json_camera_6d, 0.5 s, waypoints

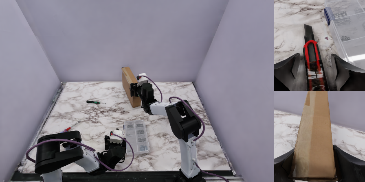R -10 -27 937, -38 -59 71, 92 -25 29, 59. L -114 296 822, 11 -45 89, 99 11 -7, 60. Camera 816, 2 -70 -71
{"right": {"position": [-0.010, -0.027, 0.937], "rotation": [-0.001, -0.766, -0.643, 0.923, -0.248, 0.293], "gripper": 0.059}, "left": {"position": [-0.114, 0.296, 0.822], "rotation": [0.066, -0.885, -0.461, 0.992, 0.109, -0.068], "gripper": 0.060}}

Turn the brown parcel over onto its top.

{"right": {"position": [-0.010, -0.028, 0.937], "rotation": [-0.003, -0.766, -0.643, 0.923, -0.249, 0.293], "gripper": 0.018}, "left": {"position": [-0.115, 0.299, 0.828], "rotation": [0.071, -0.882, -0.466, 0.991, 0.114, -0.064], "gripper": 0.060}}
